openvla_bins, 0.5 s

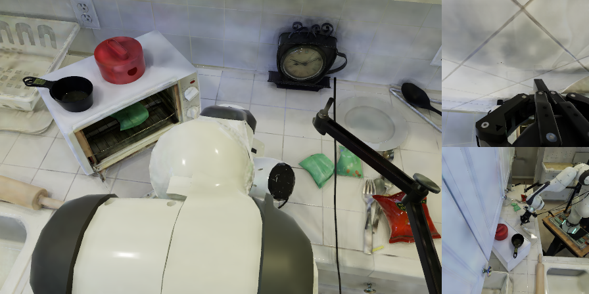R -32 60 958, -41 -1 91, -81 46 -36, 0. Camera 840, 0 -59 -80

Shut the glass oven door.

105 64 100 130 128 128 0
